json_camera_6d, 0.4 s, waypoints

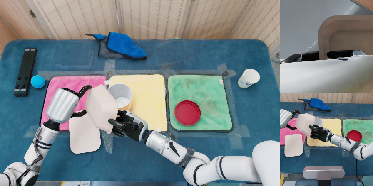R -104 86 622, -73 -31 -61, -46 -43 77, 2, tips -1 106 108, -14 113 139, -20 83 87, -35 85 76, -54 85 73. L -198 25 716, 62 -8 78, 27 -91 -31, 88, tips 5 76 142, 16 154 148, 23 82 86, 33 89 71, 50 88 64. Camera 850, -2 -41 -91
{"right": {"position": [-0.104, 0.086, 0.622], "rotation": [0.505, -0.846, -0.174, -0.461, -0.434, 0.774], "gripper": 0.002, "thumb": [-0.001, 0.106, 0.108], "index": [-0.014, 0.113, 0.139], "middle": [-0.020, 0.083, 0.087], "ring": [-0.035, 0.085, 0.076], "little": [-0.054, 0.085, 0.073]}, "left": {"position": [-0.198, 0.025, 0.716], "rotation": [-0.734, -0.400, 0.549, 0.267, -0.913, -0.308], "gripper": 0.088, "thumb": [0.005, 0.076, 0.142], "index": [0.016, 0.154, 0.148], "middle": [0.023, 0.082, 0.086], "ring": [0.033, 0.089, 0.071], "little": [0.050, 0.088, 0.064]}}

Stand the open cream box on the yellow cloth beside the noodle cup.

{"right": {"position": [-0.088, 0.081, 0.597], "rotation": [0.467, -0.832, -0.300, -0.396, -0.500, 0.770], "gripper": 0.000, "thumb": [-0.001, 0.106, 0.108], "index": [-0.014, 0.113, 0.139], "middle": [-0.020, 0.083, 0.087], "ring": [-0.035, 0.085, 0.075], "little": [-0.054, 0.085, 0.073]}, "left": {"position": [-0.245, 0.036, 0.682], "rotation": [-0.735, -0.465, 0.493, 0.372, -0.885, -0.280], "gripper": 0.085, "thumb": [0.005, 0.076, 0.142], "index": [0.016, 0.152, 0.148], "middle": [0.023, 0.082, 0.086], "ring": [0.033, 0.089, 0.071], "little": [0.050, 0.088, 0.064]}}
